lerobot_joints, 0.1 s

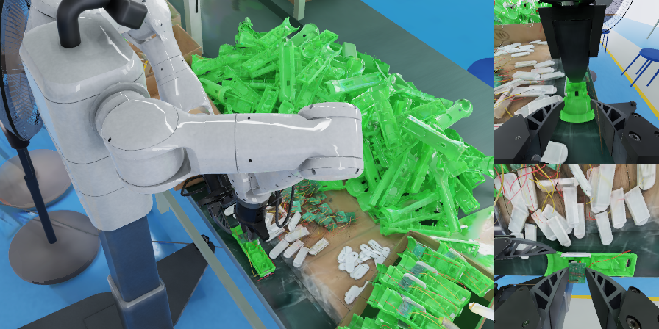R joints 5 -55 -57 -119 158 -5 -37, 232 -129 53, -1 9 -100, -6 -99 -9, 26. L joints 25 -61 39 -92 -50 -11 -5, 240 -80 28, -5 -81 -59, -100 7 0, 53. Camera -205 -829 1141, 37 59 -71, 85 -53 0
{"right_j1.pos": 5.2, "right_j2.pos": -54.5, "right_j3.pos": -57.3, "right_j4.pos": -119.1, "right_j5.pos": 157.7, "right_j6.pos": -4.5, "right_j7.pos": -36.9, "right_grip.pos": 29, "left_j1.pos": 24.7, "left_j2.pos": -60.8, "left_j3.pos": 39.4, "left_j4.pos": -92.2, "left_j5.pos": -50.0, "left_j6.pos": -10.7, "left_j7.pos": -4.7, "left_grip.pos": 59}

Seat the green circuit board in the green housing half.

{"right_j1.pos": 3.8, "right_j2.pos": -54.8, "right_j3.pos": -55.9, "right_j4.pos": -118.4, "right_j5.pos": 157.4, "right_j6.pos": -4.6, "right_j7.pos": -37.4, "right_grip.pos": 0, "left_j1.pos": 24.7, "left_j2.pos": -60.8, "left_j3.pos": 39.4, "left_j4.pos": -92.2, "left_j5.pos": -50.0, "left_j6.pos": -10.7, "left_j7.pos": -4.7, "left_grip.pos": 14}
